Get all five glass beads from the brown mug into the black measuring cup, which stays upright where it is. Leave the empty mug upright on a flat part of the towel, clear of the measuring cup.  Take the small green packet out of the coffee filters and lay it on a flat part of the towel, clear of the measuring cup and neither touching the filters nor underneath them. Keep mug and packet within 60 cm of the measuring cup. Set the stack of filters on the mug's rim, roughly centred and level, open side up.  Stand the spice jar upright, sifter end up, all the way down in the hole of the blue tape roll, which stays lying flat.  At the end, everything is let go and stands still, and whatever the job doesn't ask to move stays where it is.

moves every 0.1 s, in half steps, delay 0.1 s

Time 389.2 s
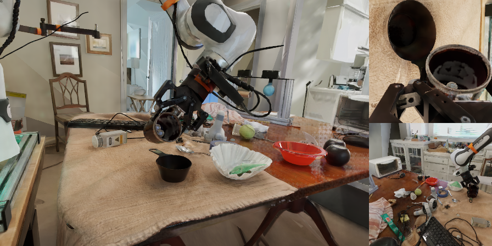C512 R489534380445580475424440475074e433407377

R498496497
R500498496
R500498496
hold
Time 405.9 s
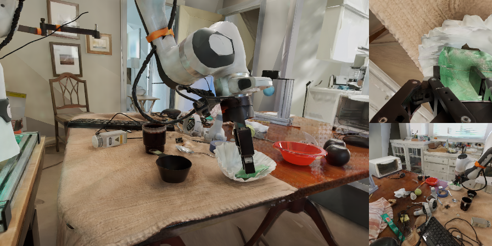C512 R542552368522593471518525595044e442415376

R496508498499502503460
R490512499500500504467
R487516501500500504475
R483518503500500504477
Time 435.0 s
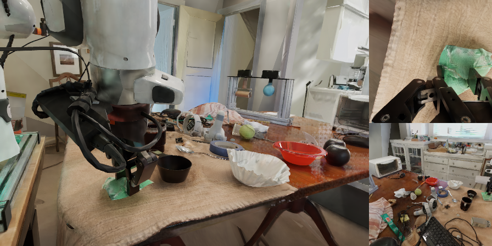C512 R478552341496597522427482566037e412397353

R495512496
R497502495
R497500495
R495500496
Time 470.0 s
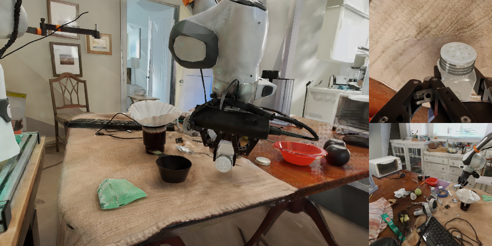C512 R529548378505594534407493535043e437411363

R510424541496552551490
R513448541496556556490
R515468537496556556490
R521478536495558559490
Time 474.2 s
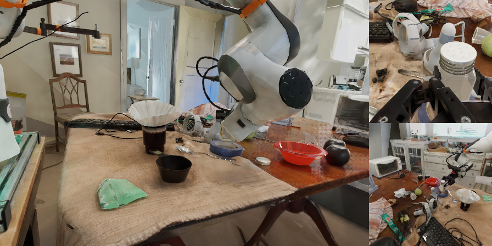C512 R538533424487535593599503512043e454432366

R501554497
R503548498
R507538500501498495490
R512526500502498492490
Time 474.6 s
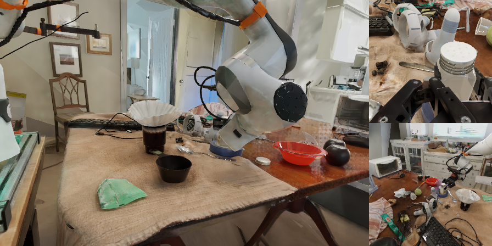C512 R537540424487536593599505512043e455435366

R513516502502498492490
R514508501503498493490
R513504502503496493490
R513506502501496495490
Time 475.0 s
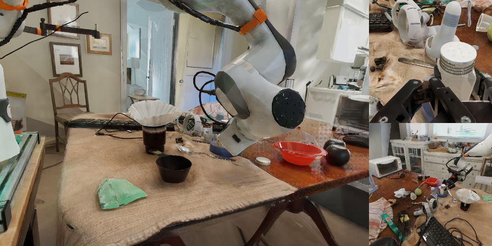C512 R537542423488536592599505511043e456437366

R510506501501496495490
R510506501501496495490
R507506500501496495490
R503506501
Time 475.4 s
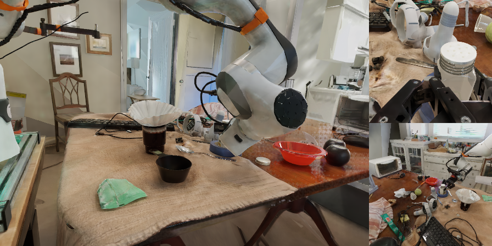C512 R538542424488536593599503512043e456437366

R500506500
R497506499
R496504498
R496504498
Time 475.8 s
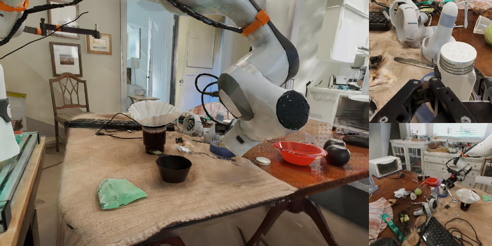C512 R539542424487535593599502513043e457438366

R496504498
R496504498
R496504498
R496504498
R496504498
R496504498498500501519
R496504498498500501519
R496504498498500501519
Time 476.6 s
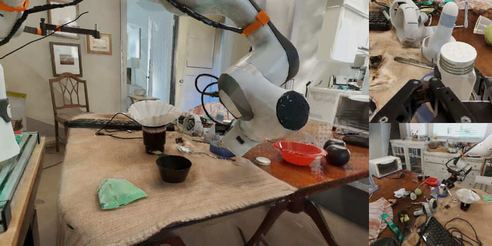C512 R538543424487535593599502513046e457439366

R501498497500502500513
R504492500
R507486500
R507486500
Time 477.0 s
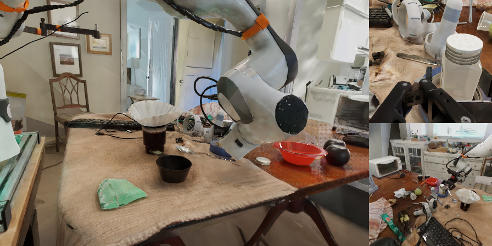C512 R537545424486536592599502514063e457439366

R505486501
R503488501
R501490502
R501492502
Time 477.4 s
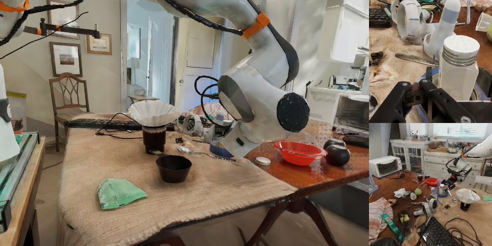C512 R538544423487536592599502514063e457439366

R498496501
R498488485
R499482470
R501468451
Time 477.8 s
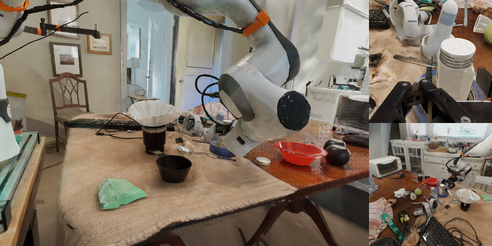C512 R539543423488536593599501513063e457438365

R500454437
R496432430
R493416425500496504500
R490418436499494505500
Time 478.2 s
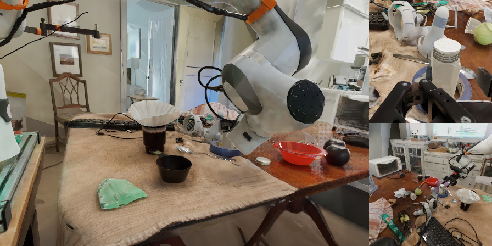C512 R542536414491535593599499510063e455436362

R488424449499494505500
R485452471497494507500
R484478489498494508500
R481496500498492508500
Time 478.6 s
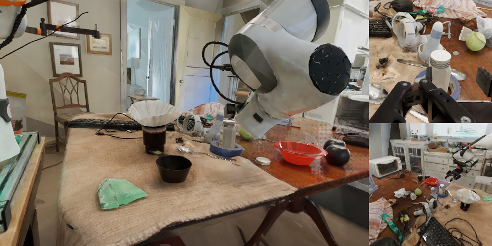C512 R543525406491535593600499510063e452431359

R480506502500492507500
R482506501499494505500
R482508501499494505500
R487506501499496505500
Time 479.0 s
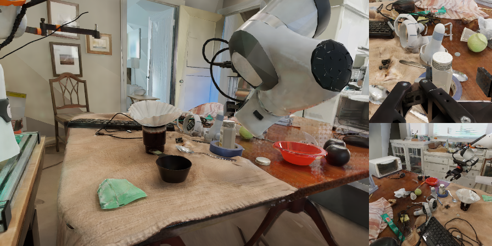C512 R542524406490535593599500511063e452430359

R491504501
R497504499
hold
hold
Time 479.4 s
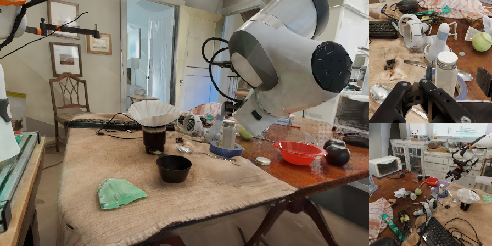C512 R540525406488535593599502512063e452430359

hold
hold
hold
hold
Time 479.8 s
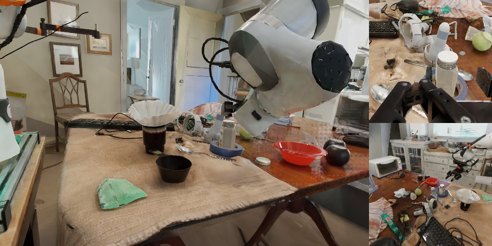C512 R540525406488535593599502512063e452430359

hold
hold
hold
hold
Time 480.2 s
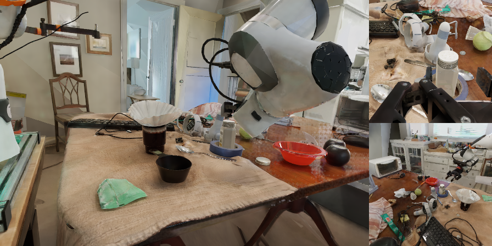C512 R540525406487536593599502512063e452430360

hold
R503498501
R503498501
R503498501
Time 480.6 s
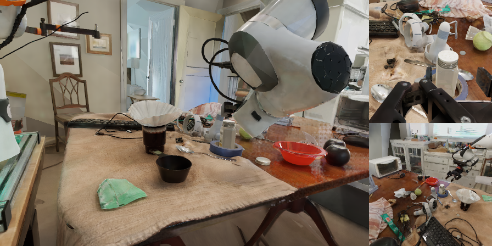C512 R540525406487536593599502512063e452430360

done
